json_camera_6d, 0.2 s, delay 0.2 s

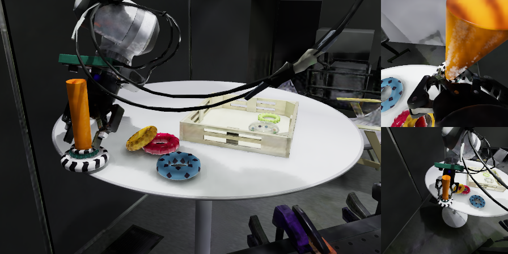R -242 37 739, -26 92 -30, -92 -14 38, 74. Camera 366, 1 -93 -38
{"arm": {"position": [-0.242, 0.037, 0.739], "rotation": [-0.305, -0.373, -0.876, -0.915, -0.138, 0.378], "gripper": 0.074}}

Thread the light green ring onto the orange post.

{"arm": {"position": [-0.212, -0.010, 0.759], "rotation": [-0.234, -0.309, -0.922, -0.944, -0.155, 0.292], "gripper": 0.074}}
